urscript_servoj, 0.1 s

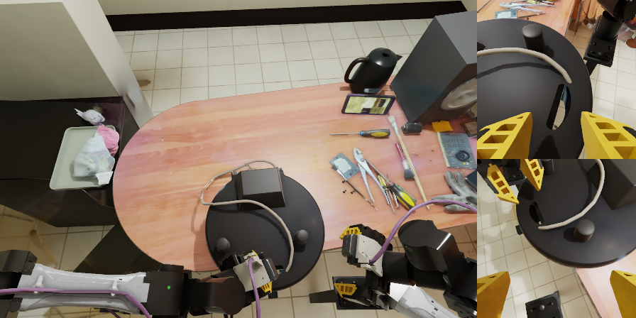R joints 43 21 43 -69 -21 -22, 56 -176 190, 21 70 -68, 96 -28 0, 92. L joints -93 61 33 -12 -20 -15, 42 -4 136, 31 -74 -60, -92 -38 0, 43. Camera -26 36 830, 46 1 -89, -1 -100 -2
servoj([0.7543, 0.3724, 0.7531, -1.2079, -0.3751, -0.3832]) # right
rq_move(3) # right
servoj([-1.6202, 1.0561, 0.5677, -0.2009, -0.3492, -0.2701]) # left
rq_move(138) # left

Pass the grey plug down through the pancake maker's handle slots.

rq_move(0) # right
servoj([-1.7053, 0.8356, 0.6722, -0.5334, -0.4242, -0.3256]) # left
rq_move(106) # left
